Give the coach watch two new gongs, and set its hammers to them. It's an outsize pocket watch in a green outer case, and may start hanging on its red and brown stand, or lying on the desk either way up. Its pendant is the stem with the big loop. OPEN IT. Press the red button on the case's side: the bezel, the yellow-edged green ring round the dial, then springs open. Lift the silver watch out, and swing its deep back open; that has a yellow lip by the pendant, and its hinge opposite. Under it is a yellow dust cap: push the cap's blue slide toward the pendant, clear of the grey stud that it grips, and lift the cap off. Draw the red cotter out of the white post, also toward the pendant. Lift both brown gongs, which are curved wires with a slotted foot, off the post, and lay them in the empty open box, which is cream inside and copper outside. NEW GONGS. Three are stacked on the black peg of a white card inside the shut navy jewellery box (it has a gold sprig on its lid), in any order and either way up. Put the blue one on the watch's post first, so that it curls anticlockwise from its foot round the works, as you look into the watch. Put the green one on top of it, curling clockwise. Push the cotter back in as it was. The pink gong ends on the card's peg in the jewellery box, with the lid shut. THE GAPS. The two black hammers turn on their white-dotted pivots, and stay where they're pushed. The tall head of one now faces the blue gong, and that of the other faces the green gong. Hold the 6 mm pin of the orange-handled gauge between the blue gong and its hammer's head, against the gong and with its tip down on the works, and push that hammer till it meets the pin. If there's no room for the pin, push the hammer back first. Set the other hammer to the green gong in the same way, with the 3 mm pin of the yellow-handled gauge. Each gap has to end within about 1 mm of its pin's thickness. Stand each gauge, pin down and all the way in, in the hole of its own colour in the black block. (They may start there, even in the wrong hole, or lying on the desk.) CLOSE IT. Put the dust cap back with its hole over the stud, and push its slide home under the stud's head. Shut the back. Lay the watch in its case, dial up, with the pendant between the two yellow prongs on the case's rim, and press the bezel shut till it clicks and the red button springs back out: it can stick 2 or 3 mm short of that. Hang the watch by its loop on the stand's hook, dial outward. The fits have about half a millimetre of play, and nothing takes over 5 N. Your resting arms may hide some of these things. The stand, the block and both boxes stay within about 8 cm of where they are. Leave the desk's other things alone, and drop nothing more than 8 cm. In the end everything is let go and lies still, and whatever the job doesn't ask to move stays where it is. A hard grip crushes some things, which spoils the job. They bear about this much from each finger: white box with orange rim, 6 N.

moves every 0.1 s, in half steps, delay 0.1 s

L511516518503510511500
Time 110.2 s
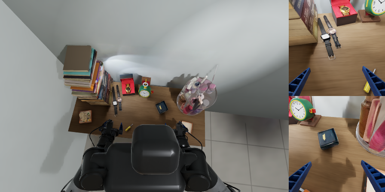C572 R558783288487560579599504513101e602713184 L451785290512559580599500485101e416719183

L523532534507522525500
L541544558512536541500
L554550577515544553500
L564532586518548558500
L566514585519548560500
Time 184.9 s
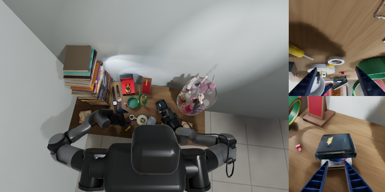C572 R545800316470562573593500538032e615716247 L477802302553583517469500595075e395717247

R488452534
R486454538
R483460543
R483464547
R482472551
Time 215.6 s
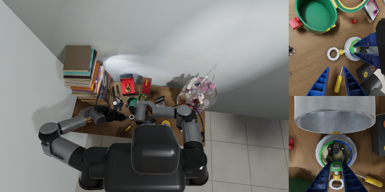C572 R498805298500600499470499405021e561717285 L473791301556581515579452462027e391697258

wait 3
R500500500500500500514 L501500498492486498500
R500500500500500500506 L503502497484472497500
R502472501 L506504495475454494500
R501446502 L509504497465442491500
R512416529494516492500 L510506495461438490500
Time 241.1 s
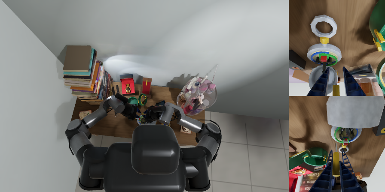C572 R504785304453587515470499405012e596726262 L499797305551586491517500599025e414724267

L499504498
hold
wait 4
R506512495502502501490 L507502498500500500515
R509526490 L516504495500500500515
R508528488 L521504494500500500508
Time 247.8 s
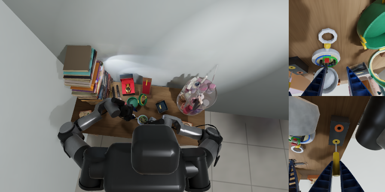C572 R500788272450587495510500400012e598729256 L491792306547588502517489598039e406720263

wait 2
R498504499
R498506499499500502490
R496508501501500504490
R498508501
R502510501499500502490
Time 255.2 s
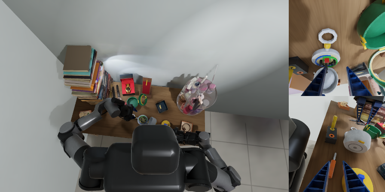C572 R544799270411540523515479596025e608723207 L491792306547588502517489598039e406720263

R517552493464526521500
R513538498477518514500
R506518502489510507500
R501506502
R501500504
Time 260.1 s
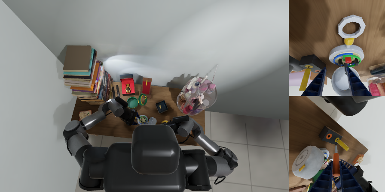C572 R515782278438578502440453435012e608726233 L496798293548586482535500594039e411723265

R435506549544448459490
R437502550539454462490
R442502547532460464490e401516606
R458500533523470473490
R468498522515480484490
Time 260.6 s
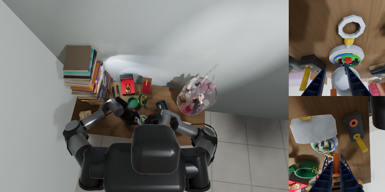C572 R502785289464593510462495408012e590733258 L496798293548586482535500594039e411723265

R486500510507490490490
R493498502
hold
hold
hold
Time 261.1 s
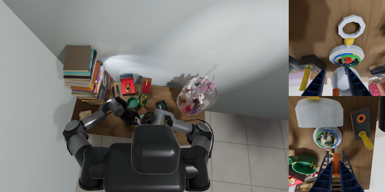C572 R500785291468594512465500406012e584733263 L496798293548586482535500594039e411723265

R502514501497500497490 L507502496
R501526502495502494490 L514504494
R500524500 L516504495
R498518501 L518504495
R500516500 L516506495
R500516500 L516508495
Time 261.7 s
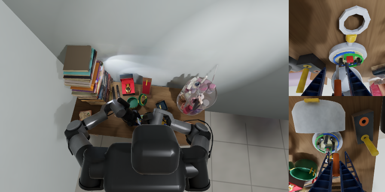C572 R501790291471595510465499406012e583733263 L499799291548586482535500594039e413724266

R501514498 L509512499
R499512496 L504514501
R498510493 L499516502
R498508493 L500518500
R499504496 L499518498
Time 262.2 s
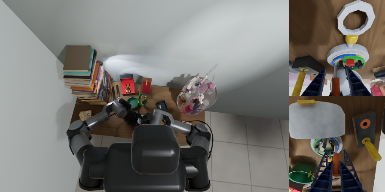C572 R501793291471595510465499406012e583734262 L501802292548586482535500594039e415726266

L501516498
L500510500
hold
hold
hold
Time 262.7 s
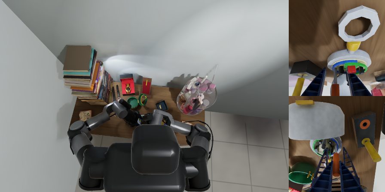C572 R501793291471595510465499406012e583734262 L501804291548586482535500594039e416727265

R499502498 L500500500500498500473
L500500500500498500473
L500500500500500500485
hold
hold
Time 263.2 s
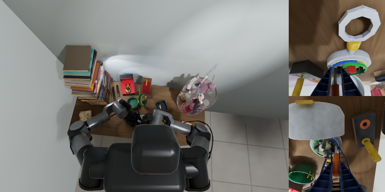C572 R501793291471595510465499406012e583734262 L501804291548586482535500594016e416727265

hold
L500500500500500500506
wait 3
L498500499500500500524
R497500495 L498500499500500500524
R497494495 L501492498500500500515
R498490493 L501486498
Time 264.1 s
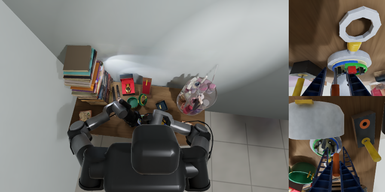C572 R501793290471595510464499407012e583734262 L501804291548586482535500594039e415726265

R497486495 L500482500
R497484497 L499482502
R498480501 L495480503
R497476503 L489478503
R499472504 L479480508
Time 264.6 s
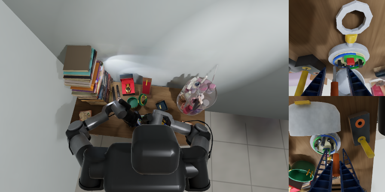C572 R500789289471595510465499406012e583733263 L499800290548586482535500594039e413725265

R499468504 L471482512
R498478506e500486519 L480490511
R498490506e502490515 L494496505
hold
hold
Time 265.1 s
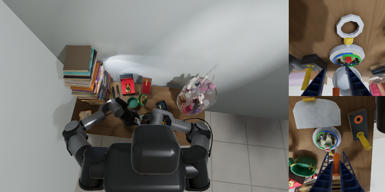C572 R500785290471595510465499407012e584731265 L496798292548586482535500594039e410723265

hold
R510492476498484501490
R522486450495468503490
R538500432499454502490
R547516420502444499490
R542526431501456496490
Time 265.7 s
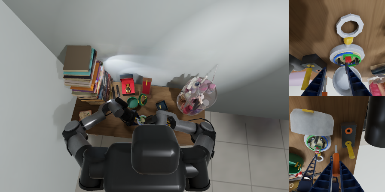C572 R507785276469595499498498400012e591729263 L496797292548586482535500594039e410723265

R528526456502472499490
R513514479502486501490
R505506491
R500500500
hold
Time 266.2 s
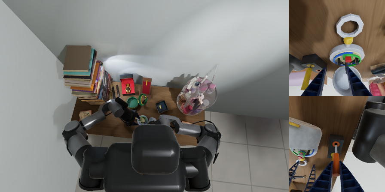C572 R510788271469595496510499401012e596727260 L496797292548586482535500594039e410723265

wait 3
R500504500499500504490
R500506500500500506490
R502510501500502506490
R501510502
R503510503499502504490
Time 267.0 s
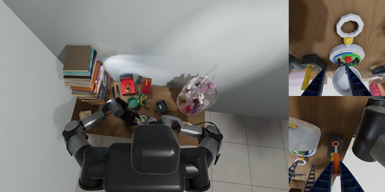C572 R510790271465594496510500401012e598727258 L496797292548586482535500594039e410723265

R501506502
R502506501
R499506502
R500506500
R500508500
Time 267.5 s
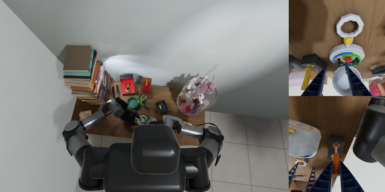C572 R510791271464593496510499400012e599727257 L496797292548586482535500594039e410723265

R500508500
R500510500
R500510500
R500510500
R500508500
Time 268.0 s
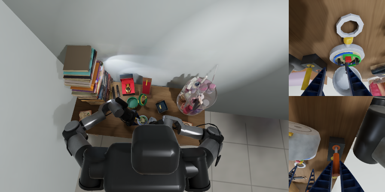C572 R510793271464593496510499400013e599727256 L496797292548586482535500594039e410723265

R500508500
R500508500
R500510500
R500510500
R500508500
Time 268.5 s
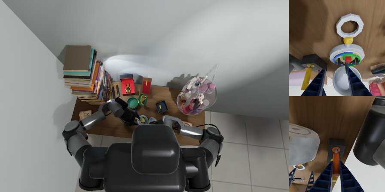C572 R510795271464593496510499400013e599728256 L496797292548586482535500594039e410723265

R500508500
R500510500
R500510500
R501506498
hold
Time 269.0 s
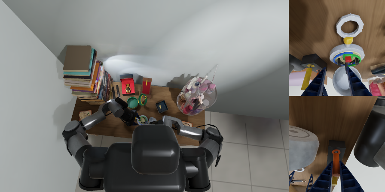C572 R510796271464593496510499400013e599728255 L496797292548586482535500594039e410723265

R500500500
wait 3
R500500500500500500514
R500500500500500500514
R500472500500500500511
R502446501
R505438510504494501500
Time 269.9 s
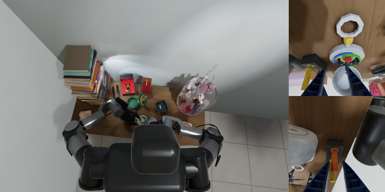C572 R510791270464593495510498400025e600726257 L496797292548586482535500594039e410723265

R513446512504490501500
R540470527509470499500
R566490539516450496500
R585492551522438490500
R591484551526428485500
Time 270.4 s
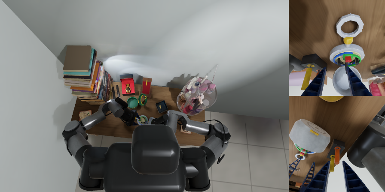C572 R522784276469595492545507411025e606717262 L496797292548586482535500594039e410723265

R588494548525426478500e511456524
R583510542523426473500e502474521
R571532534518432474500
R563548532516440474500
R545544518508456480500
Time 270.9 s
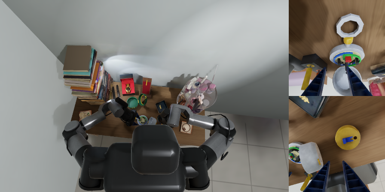C572 R543789286494600498591505460025e608709267 L496797292548586482535500594039e410723265

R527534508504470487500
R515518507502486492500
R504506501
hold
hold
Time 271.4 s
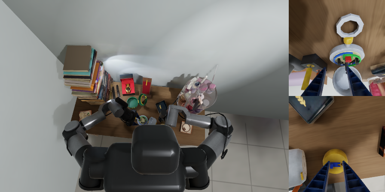C572 R546793287500600499596499472025e606709269 L496797292548586482535500594039e410723265

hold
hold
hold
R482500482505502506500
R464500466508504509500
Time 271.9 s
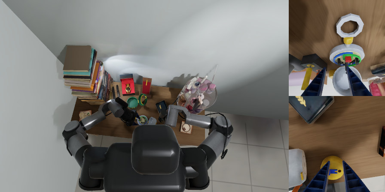C572 R545793287499600502596501471025e605710269 L496797292548586482535500594039e410723265

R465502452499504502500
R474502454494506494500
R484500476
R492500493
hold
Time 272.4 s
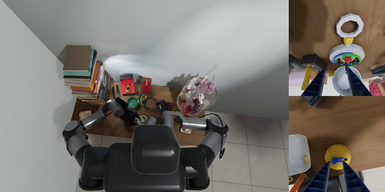C572 R540794279501600500595500468025e602715268 L496797292548586482535500594039e410723265

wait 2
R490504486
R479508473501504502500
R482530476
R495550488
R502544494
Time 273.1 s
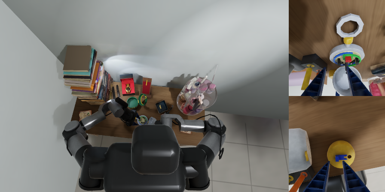C572 R537799277499600502594501466025e600718267 L496797292548586482535500594039e410723265

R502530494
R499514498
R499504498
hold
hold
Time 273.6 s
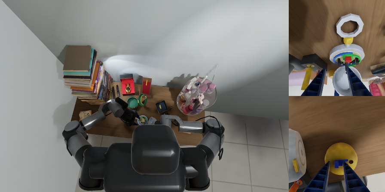C572 R537803276500600501594501466025e600720266 L496797292548586482535500594039e410723265

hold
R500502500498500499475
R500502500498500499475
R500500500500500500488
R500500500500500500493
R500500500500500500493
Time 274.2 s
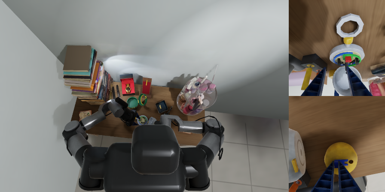C572 R537803276500600501594500466007e600719267 L496797292548586482535500594039e409722264

R500500500500500500493
R500472500 L482496511499486502519
R500446500 L464490522501472502519
R491406510488502505493 L443500535502452501509
R486378510475506507493 L431510542500438500500
R464378535479506506493 L436526531499440502500
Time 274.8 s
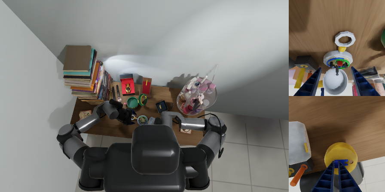C572 R536786274498599488593498464007e598714272 L485797300550586499502500600057e403721258

R447392544484504505493 L456534522499446504500
R425436554496500505493e435460568 L477524506497462503500
R412474561506498502493e420466563 L492512500499476502500
R407524557514496496493 L500504500500488500500
R402558560520494496494
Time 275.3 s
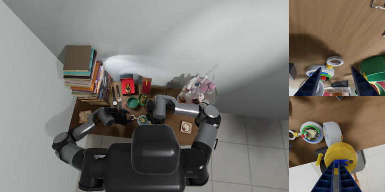C572 R517774288496599487593499463007e584707285 L479802303546588514471500596057e399722249

R418574544516494495493
R430574537516494495493
R453558523512496495493e443512503
R471540514507496498493
R488520511
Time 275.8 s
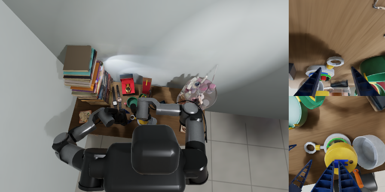C572 R501789297499600499595500467007e566711288 L479802303546588514471500596057e399722248

R495506503
hold
hold
hold
R500510500 L510518501500498500500
R501518498500496500493 L520536502502496501500
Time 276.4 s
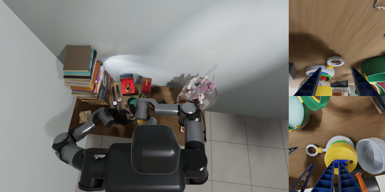C572 R500791297499600500595501468007e564712288 L480803303546588515470500595057e400723248

R501522496498494499493 L521534500
R501520496 L515526500
R501512496 L506512502
R501506496
hold
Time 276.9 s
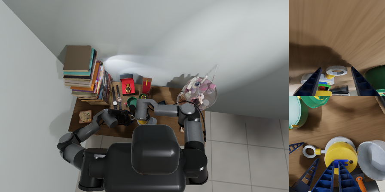C572 R501794297500600499596500470007e564713287 L483809303546588515468500595057e404727248

hold
R500508500 L501500502500500500469
R500512500 L500500500500500500469
R501510498 L500500500500500500482
R501504498 L500500500500500500489
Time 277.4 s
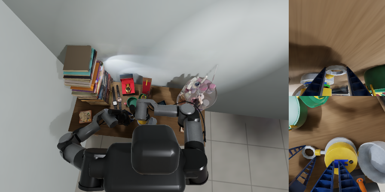C572 R501796297500600499595500470007e563713287 L483809303546588515468500595038e404727248

L500500500500500500489
L500500500500500500489
hold
R500504500
R500508500
R500508500
R501508498
R500508500
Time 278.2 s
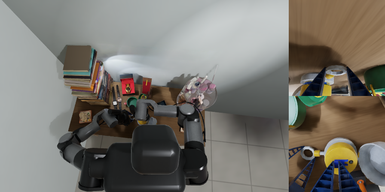C572 R501797297500600499596500470007e563714287 L483809303546588515468500595038e404727248

R500510500
R500510500
R500508500
R501508498
R500504500
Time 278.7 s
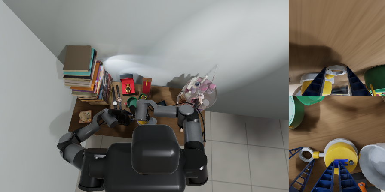C572 R501799297500600499596500470007e563715286 L483809303546588516468500595038e404727248

R500500500
hold
R500498500
R500496500
hold
R501498496
R500498492
R499500496
R501502498
R511504499
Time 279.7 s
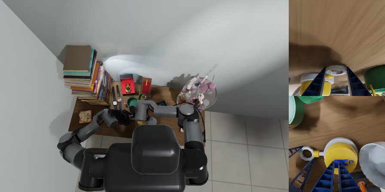C572 R500799296499600499596500471007e564715286 L483809303546588516468500595038e404727248

R520504498
R525504495
R527504494
R527504494
R525506493 L497502503
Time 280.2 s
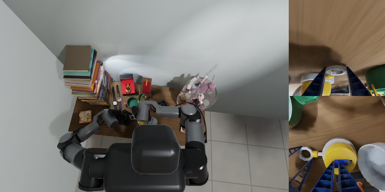C572 R503799296498600500596502471007e567715286 L484809303546587515469500595038e404727248

R523506494 L495502503
R523506494 L493502504
R521506494500500494493 L493502504
R518506495498500493493 L490502505
R511504497498500493493 L490502505
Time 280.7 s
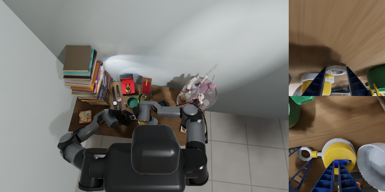C572 R504798295497600500596503471007e568715286 L484808303547587515469500595038e404727248

R504502499498500493493 L490502505
R504502499 L490502505
R506502500 L490502505
R506502500 L491502503
R506502500 L493502504
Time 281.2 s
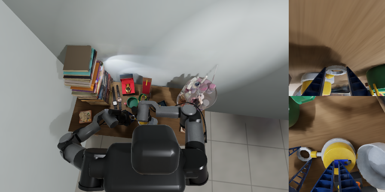C572 R503799295500600499596500471007e566715286 L484808303547587515469500595038e404727248

R506502500 L493502504
R507502498 L493502504
R507502498 L493502504
R506502500 L493502504
R499500502 L493502504
R490498505 L493502504
R493500504 L493502504
R499500502 L493502502
R509502497 L495500503
R516504495 L497500503
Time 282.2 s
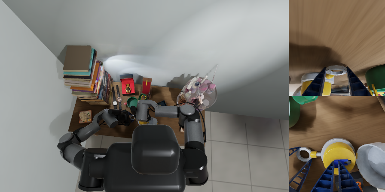C572 R503799296500600499596500472007e565714286 L483809303546587515469500595038e404727248

R519504493
R523504492
R524504491 L495502503
R526504491 L493502504
R523506492 L490504505
